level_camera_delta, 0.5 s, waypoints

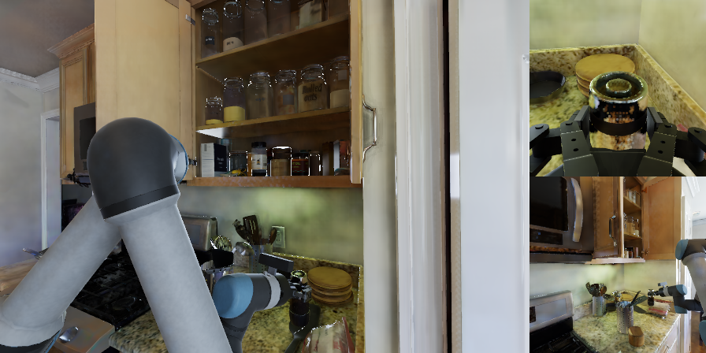R 95 330 631, 58 34 74, 78 0 -62, 51. Camera 518, 0 0 100, 100 1 0

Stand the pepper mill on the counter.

R403571466500500501460
